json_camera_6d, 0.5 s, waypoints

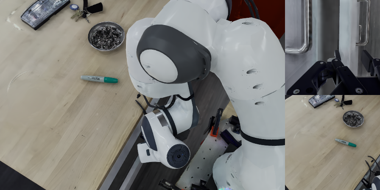R 39 187 1048, -18 4 98, 83 55 12, 42. Camera 819, 0 -46 -89
{"arm": {"position": [0.039, 0.187, 1.048], "rotation": [0.536, -0.834, 0.132, 0.825, 0.551, 0.124], "gripper": 0.042}}

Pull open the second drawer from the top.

{"arm": {"position": [0.092, 0.202, 1.037], "rotation": [0.466, -0.883, 0.064, 0.880, 0.454, -0.136], "gripper": 0.042}}
